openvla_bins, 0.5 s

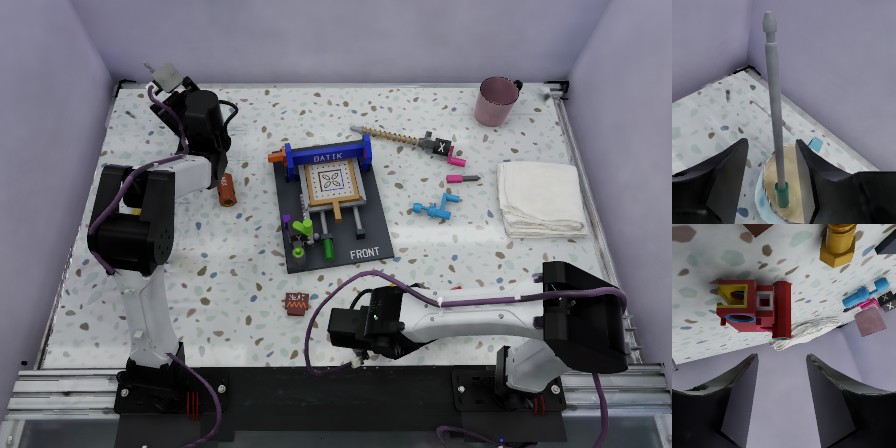R 169 146 902, 30 -2 95, -47 -87 12, 47. L -330 -255 1045, -62 -64 46, 74 -67 7, 44. Camera 949, 0 -48 -88

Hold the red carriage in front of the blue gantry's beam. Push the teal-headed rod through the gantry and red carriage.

128 128 128 128 128 128 139 128 127 127 129 128 128 130
